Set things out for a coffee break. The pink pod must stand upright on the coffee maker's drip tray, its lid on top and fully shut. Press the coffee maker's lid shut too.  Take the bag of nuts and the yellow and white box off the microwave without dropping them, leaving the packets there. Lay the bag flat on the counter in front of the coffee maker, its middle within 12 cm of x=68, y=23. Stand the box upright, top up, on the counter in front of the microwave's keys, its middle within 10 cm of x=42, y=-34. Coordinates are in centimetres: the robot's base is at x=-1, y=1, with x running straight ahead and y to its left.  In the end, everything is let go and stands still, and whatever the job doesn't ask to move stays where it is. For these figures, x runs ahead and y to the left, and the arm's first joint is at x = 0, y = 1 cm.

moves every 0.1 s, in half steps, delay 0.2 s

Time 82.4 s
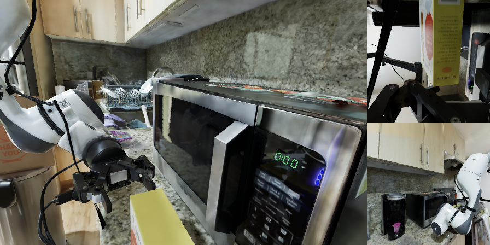C516 R483551310561506421579499561071e392453308

hold
R502506499
R502506499
R502506499
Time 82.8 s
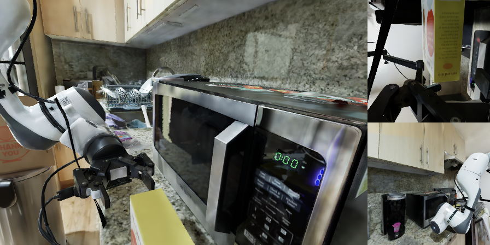C516 R483550310560506420580499560071e392453308

R502504499
hold
hold
hold
hold
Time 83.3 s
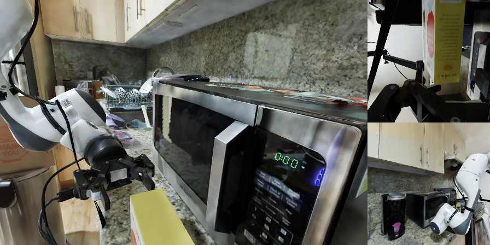C516 R483551310559506420580499560071e393454309

hold
hold
hold
hold
